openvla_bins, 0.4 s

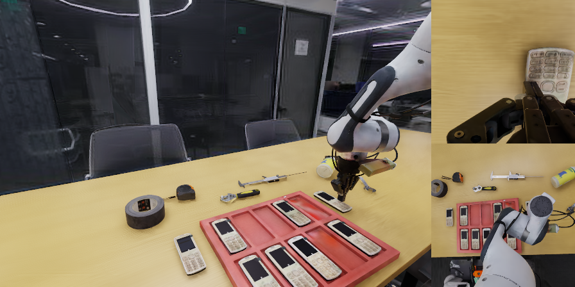R 477 206 792, 0 95 31, -90 13 -41, 0. Camera 473, 0 -95 -31

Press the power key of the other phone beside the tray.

128 129 129 128 128 128 0
